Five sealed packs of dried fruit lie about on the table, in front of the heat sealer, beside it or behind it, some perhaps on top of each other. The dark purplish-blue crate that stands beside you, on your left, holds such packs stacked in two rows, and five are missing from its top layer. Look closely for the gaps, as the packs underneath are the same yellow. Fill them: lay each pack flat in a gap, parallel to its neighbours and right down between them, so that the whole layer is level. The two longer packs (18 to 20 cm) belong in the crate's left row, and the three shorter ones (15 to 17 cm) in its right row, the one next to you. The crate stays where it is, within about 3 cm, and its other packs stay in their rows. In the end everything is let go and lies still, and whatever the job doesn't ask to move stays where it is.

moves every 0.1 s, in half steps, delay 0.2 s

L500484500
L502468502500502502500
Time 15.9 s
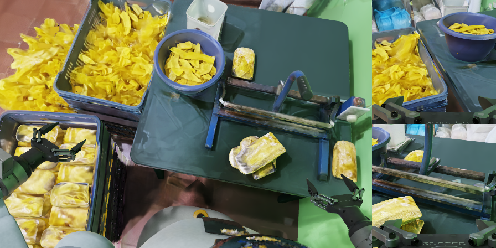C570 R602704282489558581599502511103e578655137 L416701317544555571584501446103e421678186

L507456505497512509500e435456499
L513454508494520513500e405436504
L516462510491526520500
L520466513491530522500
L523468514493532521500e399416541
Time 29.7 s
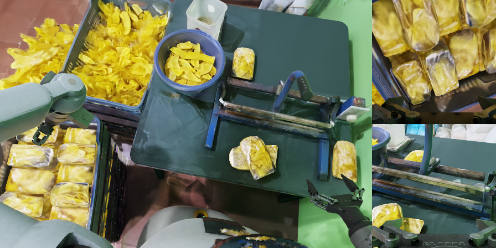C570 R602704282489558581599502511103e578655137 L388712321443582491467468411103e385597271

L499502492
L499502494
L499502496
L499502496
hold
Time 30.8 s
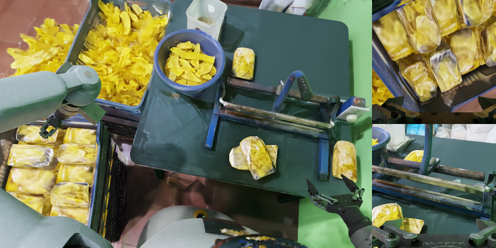C570 R602704282489558581599502511103e578655137 L397711328442581496459467415103e395592282

L738548604500546474500e605532606
L800570571494550464500e623556607
L848584521487550458500e637580601
L719554498491528473500e585556557
L729550462486526468500e584564543
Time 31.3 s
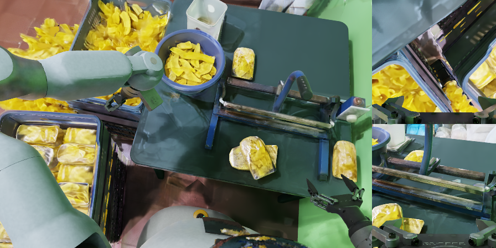C570 R602704282489558581599502511103e578655137 L462724348467594512423480440103e418600304

L809554418478530453500e613590544
L743534425484526464500e588566532
L710518408482518465500e576568516
L753508375474518456500e591584509
L695500394480518467500e574562506
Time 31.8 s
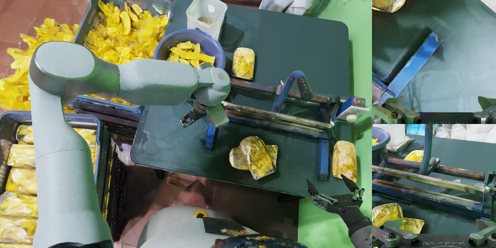C570 R602704282489558581599502511103e578655137 L518734333498600502409499458103e443618315

L645488411484510474500e555552499
L640480418483506472500e552552493
L627478412484510476500e550544494
L546492470492502491500e518518497
L509498503
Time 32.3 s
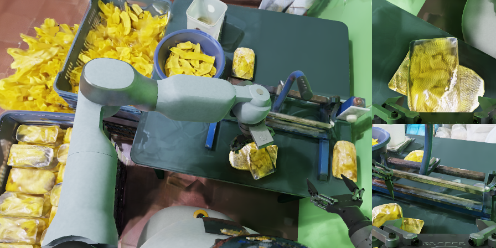C570 R602704282489558581599502511103e578655137 L563731305524596483407518469103e457631315

L503498504
L503498504
L503498504
L503498504
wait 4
L504530497500494500500
L505558493500490500500
L500566490500492502500e518510497
L498552490e523494502
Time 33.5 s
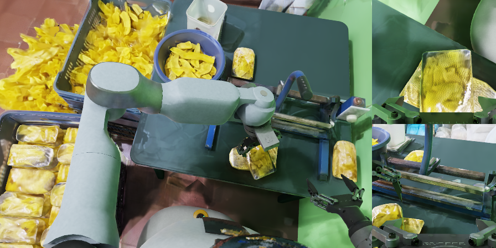C570 R602704282489558581599502511103e578655137 L565736305526595484409519464103e460634315

L498532500
L496524503
L500516498500502500460
L497510496500502500460e515478504
L499506496500500500460e513476506
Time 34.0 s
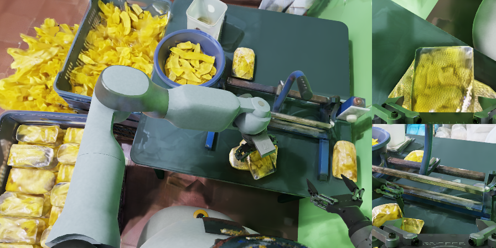C570 R602704282489558581599502511103e578655137 L565744304526595484409519463094e463635314

L496502503502502502477
L498502498500502502480
L498502498500500502481
L498486498500500502481
L498470498
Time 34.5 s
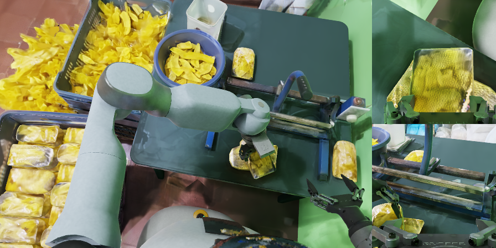C570 R602704282489558581599502511103e578655137 L565744304526595484409519463072e464631315

L500444498
L500430498
L480410501499496496490
L460400503499492494490e430434506
L437404509501488492490e402436498
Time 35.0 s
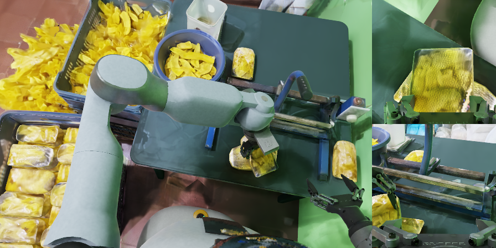C570 R602704282489558581599502511103e578655137 L563731304526595484410519462072e458625316

L430410506500488490490
L417420504499486492490
L419420503500486490490
L453450500501492494490
L488482492
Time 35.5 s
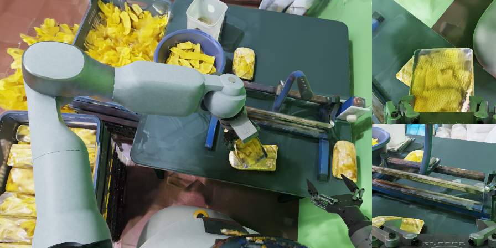C570 R602704282489558581599502511103e578655137 L543708309535593489418525449072e435614313

L505496491
L502498498
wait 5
L490502512e493498497
L459510547502492502490e472492489
L411520600505478505490e439486474
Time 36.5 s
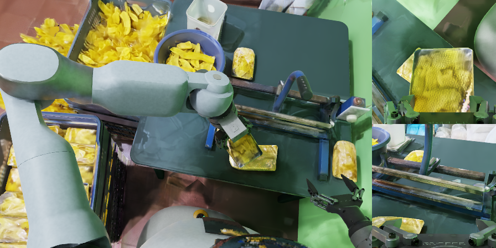C570 R602704282489558581599502511103e578655137 L541707309536593489418526449072e424611309

L360530643507468507490e412482456
L312532661507460507490e394480437
L263534661508454509490e381480417
L224534644506450509490e378486399
L200536607505448505490e383494382
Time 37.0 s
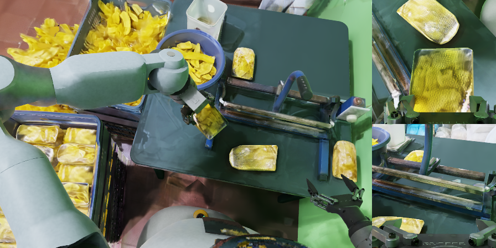C570 R602704282489558581599502511103e578655137 L504713340532595503433525430072e406608297

L184542565503448504490e390502366
L190548515498450502490e406512360
L216552473498452500490e424522361
L248558439497456496490e441528364
L293560417495462495490e457530377
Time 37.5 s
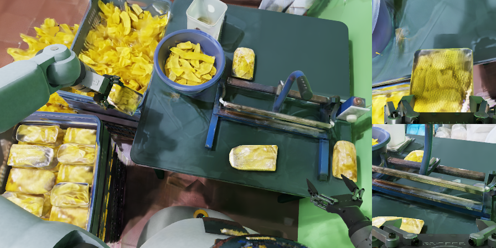C570 R602704282489558581599502511103e578655137 L429724351526595517468525408072e382609267

L342554415495468495490e473530399
L390544427495478497490e485524425
L437528452498488498490e493514457
L475512482e497508482
L494502499
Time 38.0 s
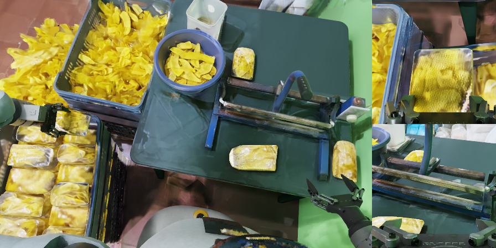C570 R602704282489558581599502511103e578655137 L394736332525595519492521403072e373615243

L496500503
L495502497
L495502497
L498502498
hold
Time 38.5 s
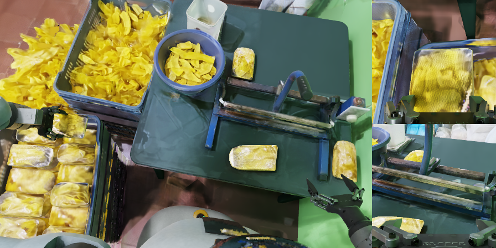C570 R602704282489558581599502511103e578655137 L393736332526595519492522403072e373615243

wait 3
L496528501
L492554503
R513506504498504500500e526488500 L489570494
R524510508496506501500e537492504 L487572494
R536528510494508499500 L491572493
R545538517494510499500 L491572493
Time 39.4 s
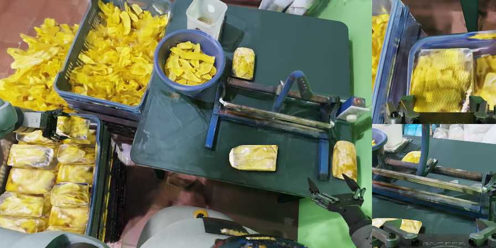C570 R604704283491559580600503509103e581655138 L393747334526594520492523403072e376613253

R552544520494512499500 L492568491
R554544519494512499500e549512524 L492564491
R554546519494512499500e555504523 L493550493
R554548517492510499500 L493538495
R554548517492512501500 L495524497498498500514
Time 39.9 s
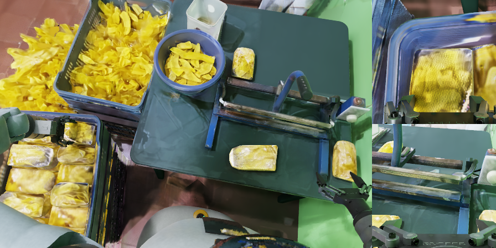C570 R617714288500563577600502499103e590659143 L392763333526595520492522403072e381615268

R556546519494512499500 L498516498498498500507
R554546519496510499500e549504528 L500508502e511498518
R554546519494510499500e560494529 L502502502e509494517
R551546516494510499500 L500484500
R547544516496508501500 L500470500
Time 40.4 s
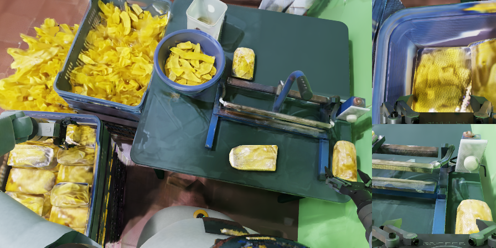C570 R630725292508567574599501489103e600662151 L392766333525595519493522403078e383616272

R543536513496506501500e539496526 L504458497
R538530512496506499500e546486523 L505452495
R532526509496504499500 L510440496504500501500
R526524508498504500500 L514432498509498503500
R524518508 L529444491520496509500
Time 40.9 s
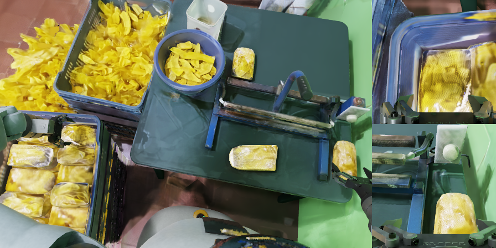C570 R640734296512570571599500483103e610662157 L390754332523595521493523403078e378614257

R519516507500502498500e535480512 L539456491531494513500
R517514505498502498500e541474513 L555464489533494513525
R514516502 L552466497533494513525
R512516502498502500500 L549468500533496513519
R513512506 L539478493526496512506
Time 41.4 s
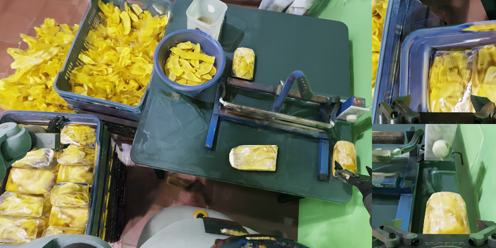C570 R644738297514571570598500481103e615660160 L395744331507588546493547412100e373619230

R511508504e528480510 L533486492520496509500
R509506503e532472509 L525490494513498508500
R508508499 L519492493511498506500
R504508497498502500500 L517492495509498505500
R506506501 L515494493509498505500
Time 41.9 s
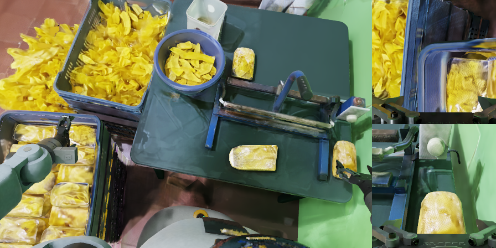C570 R646739298514570570598500480103e619657162 L399740331499580559491559420103e373622222

R505504503e520482509 L514492498509498505500
R504506501e524478508 L515494495509498505500
R506504497 L512492500507498503500
R501504496 L508498497e502510489
L504498499e503508491
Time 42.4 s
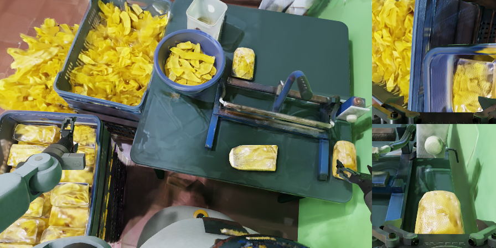C570 R647740299515571569598500480103e622655163 L402739329494576565490564424103e373623221

L504500497
L504500499
hold
hold
hold
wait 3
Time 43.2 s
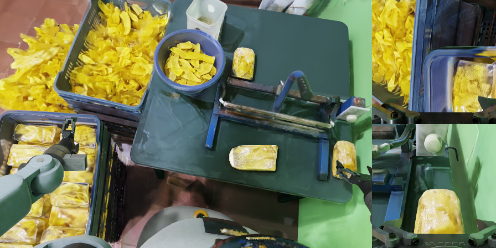C570 R647740298515571569598500480103e622655163 L402739330494576565491565424103e373623221

L503496506500504502500e499498504
L512488522503514506500e497490519
L528474546508528511500e495480541
L545464565509540517500e494472562
L566458578510552523500e497468580
L595458583513566526500e502464597
L624466577511576527500e511462614
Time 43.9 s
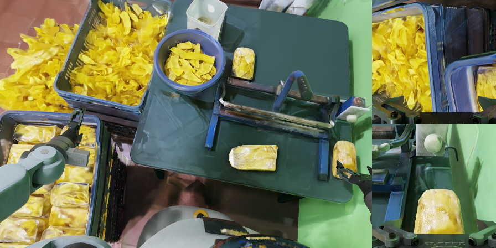C570 R647740298515571569598500480103e622655163 L413732342505572570462566435103e373618233

L653474564509582529500e523466626
L680486547509590531500e537472638
L700500519507594531500e552480641
L712514495507598529500e567492645
L716528468507598529500e582502640
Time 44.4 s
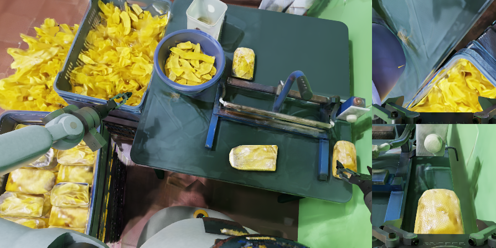C570 R647740298515571569598500480103e622655163 L455726356538572558415552492103e381612265

L710536445509598529500e597514634
L704540425511596529500e608524622
L694542411513590526500e618534610
L684540402514586522500e625542595
L672534400515578518500e624546577
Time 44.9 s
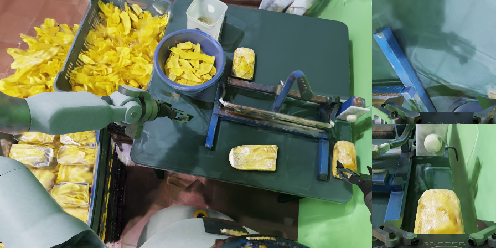C570 R647740298515571569598500480103e622655163 L510735340554581522432526569103e405615297

L658528403517570515500e622550561
L643520407518562511500e615548544
L626512418517552507500e605544531
L608504429515542504500e590538519
L589500440512534502500e573532512
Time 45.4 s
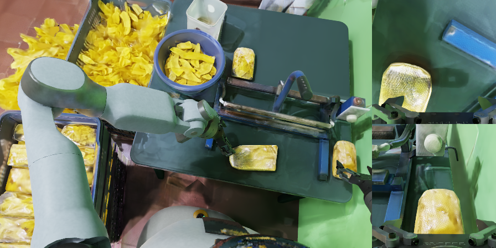C570 R647740298515571569598500480103e622655163 L549741315550586502484506599103e434625312

L564500457510524500500e554526505
L538500475504512499500e531516503
L513502494e510508500
L501502504
hold
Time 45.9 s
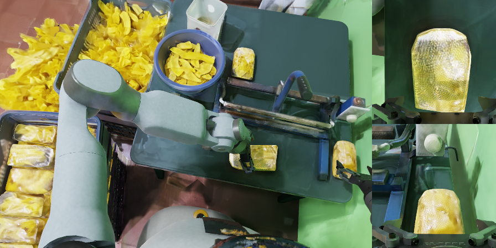C570 R647740298515571569598500480103e622655164 L564740305550586499503499600103e448631315

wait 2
R506518509500502500500 L502526502
R509536519 L506550501
R510540521500504500500 L508554499e543502505
R509536517 L506544501e546490507
R504530513e507512519 L504526512
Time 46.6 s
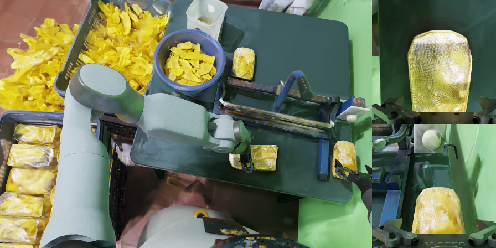C570 R649746301516571569598499478103e622658167 L565748303550586498503501600103e451633314

R502524510e509506517 L502520510
R501518506 L503512504502500500460
R501514506 L500508500502500500460e517488503
R501508506500500500460 L498504502500500502468e517484503
R499506504500500500460 L496504503500500502478
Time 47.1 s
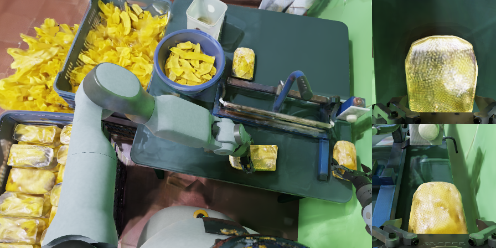C570 R650751303516571569597499477103e623660170 L566751305551586499503499600085e456633315

R498502502500500500460 L496502503500500502478
R498502500500500500478 L498502500500500500478
R498502500500500500480 L498476500
R498502500500500500480 L498452500
R498490500500500500480 L498430502
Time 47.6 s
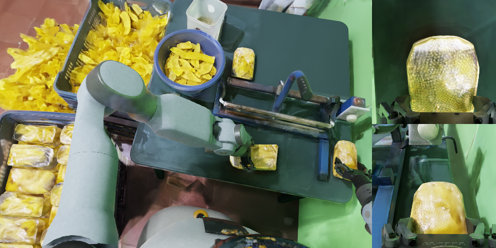C570 R650752304517571569597499477073e623661171 L566751305550587499503500600085e456629316

R498480498 L500422502502498498490e483444507
R498468500 L483426509502494500490e470444503
R501462504 L469432511504492499490
R499460506e517472495 L462436514504490497490
R499474504e518476499 L480456501
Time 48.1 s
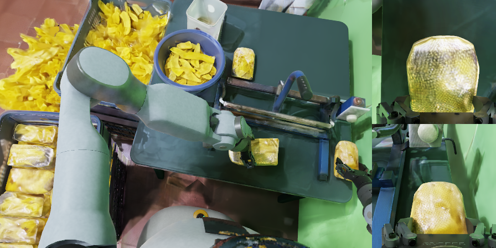C570 R650747303517571568597499477073e623659169 L561735308549587503498498600085e449619316

R488442498511498502490 L464450512504488497490
R476408492521500507490 L437434525508478497490
R462408490532500509490 L422424531510474496490e415446476
R451426486536500510490 L429426522510474496490e422450472
R452446480536502510490 L437436521510474496490
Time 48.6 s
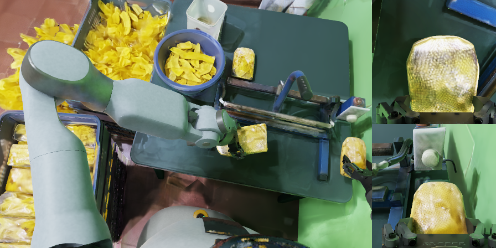C570 R646731302514561578597506477073e621653162 L547721315549586516482493598085e433611313

R455450485536502510490 L444444516508476497490
R453456488536502510490 L455448512508480497490
R456458489536502510490 L462448514508482497490
R452462490537502512490 L464450512506482497490
R454462491536502510490e432534483 L466448514505482495490
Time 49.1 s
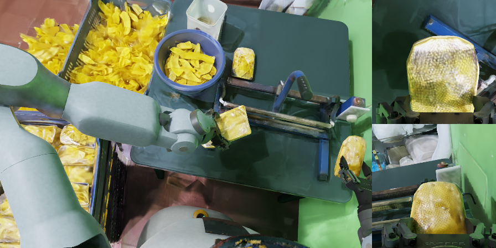C570 R633718299511531595595524481073e604657149 L530707321544583534459485590085e417603305

R452462494536502510490 L464442516507482495490
R451456498538502512490 L458438517508482497490e462468468
R471474499521502507490 L479458508506490497490e481476481
R494494499 L498482500
R502494502 L501498496
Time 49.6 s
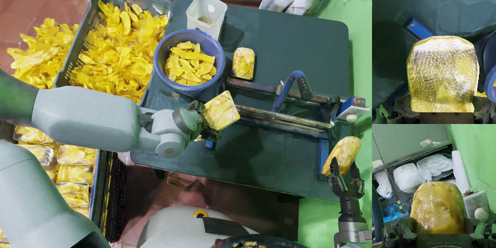C570 R623711297511507599593536487073e592663147 L522696326541580543447482583085e409600300

R500494502
R500494502 L502498498
R500496502 L504498497
hold
hold
